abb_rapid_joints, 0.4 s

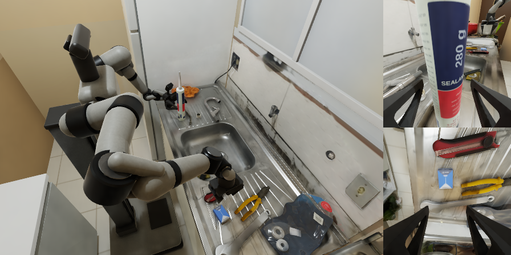R joints -16 102 -28 -133 -10 16 -62, 354 -366 149, 3 -12 -99, 98 18 1, 61. L joints -16 68 -64 -75 73 -66 -60, 358 267 113, 51 -86 0, -86 -51 -2, 79. Camera 127 -670 854, 22 68 -70, 95 -30 0
T_ROB_R: MoveAbsJ [-16.4,101.7,-27.9,-133.2,-10.3,16.4,-62.2], vmax, fine, tool0;
T_ROB_R: g_MoveTo 61.3;
T_ROB_L: MoveAbsJ [-15.8,67.9,-63.8,-74.6,72.9,-65.7,-59.6], vmax, fine, tool0;
T_ROB_L: g_MoveTo 78.5;

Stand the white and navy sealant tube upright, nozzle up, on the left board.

T_ROB_R: g_MoveTo 61.9;
T_ROB_L: MoveAbsJ [-15.5,68.0,-64.1,-74.7,72.9,-65.1,-60.0], vmax, fine, tool0;
T_ROB_L: g_MoveTo 80.1;
